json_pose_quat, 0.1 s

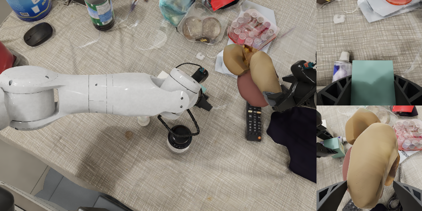R 545 -310 193, 25 51 -82, 89 -45 0, 67. L 496 -118 45, 45 -9 -89, -20 -98 0, 45. Camera 137 -177 951, 28 15 -95, 46 -89 0
{"right": {"position": [0.545, -0.310, 0.193], "rotation": [0.159, -0.811, -0.501, -0.255], "gripper": 0.067}, "left": {"position": [0.496, -0.118, 0.045], "rotation": [0.023, 0.967, -0.100, 0.233], "gripper": 0.045}}

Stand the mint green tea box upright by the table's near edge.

{"right": {"rotation": [0.160, -0.811, -0.502, -0.255], "gripper": 0.026}, "left": {"gripper": 0.039}}
